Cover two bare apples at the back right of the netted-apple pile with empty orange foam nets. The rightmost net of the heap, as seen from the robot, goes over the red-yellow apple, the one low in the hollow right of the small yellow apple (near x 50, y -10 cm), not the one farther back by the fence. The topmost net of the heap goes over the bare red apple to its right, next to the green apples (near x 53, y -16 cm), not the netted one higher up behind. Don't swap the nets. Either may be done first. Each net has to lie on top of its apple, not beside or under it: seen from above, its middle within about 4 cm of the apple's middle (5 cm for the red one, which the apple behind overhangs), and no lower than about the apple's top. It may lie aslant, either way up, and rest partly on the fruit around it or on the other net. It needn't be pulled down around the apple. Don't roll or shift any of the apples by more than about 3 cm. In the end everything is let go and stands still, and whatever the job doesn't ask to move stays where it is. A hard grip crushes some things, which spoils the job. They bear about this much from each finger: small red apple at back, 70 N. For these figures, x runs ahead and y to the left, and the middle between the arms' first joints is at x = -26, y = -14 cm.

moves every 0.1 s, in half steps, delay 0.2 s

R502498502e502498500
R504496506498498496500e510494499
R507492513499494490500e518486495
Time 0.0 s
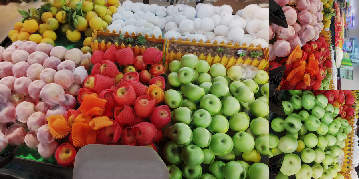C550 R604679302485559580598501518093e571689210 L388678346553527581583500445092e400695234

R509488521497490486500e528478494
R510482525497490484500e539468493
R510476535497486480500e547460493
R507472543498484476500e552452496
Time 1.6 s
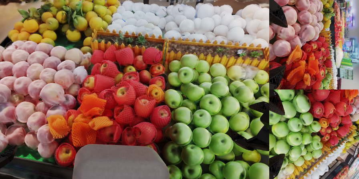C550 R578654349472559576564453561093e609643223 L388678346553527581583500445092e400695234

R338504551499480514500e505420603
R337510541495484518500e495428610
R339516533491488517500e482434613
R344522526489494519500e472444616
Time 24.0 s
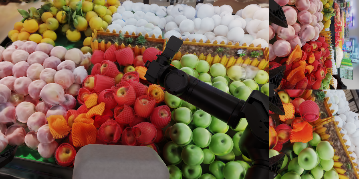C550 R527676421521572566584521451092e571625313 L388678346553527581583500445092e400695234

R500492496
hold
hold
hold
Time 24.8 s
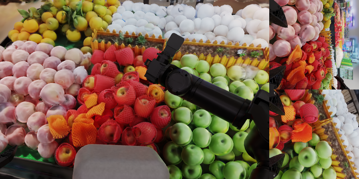C550 R527671417520572567585521451092e573623311 L388678346553527581583500445092e400695234

hold
hold
hold
hold
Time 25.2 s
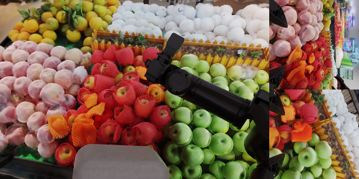C550 R527671418520572567585522451092e573623311 L388678346553527581583500445092e400695234

hold
hold
hold
hold
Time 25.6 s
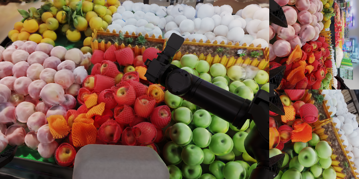C550 R527670418520572567585522451092e573623311 L388678346553527581583500445092e400695234

done
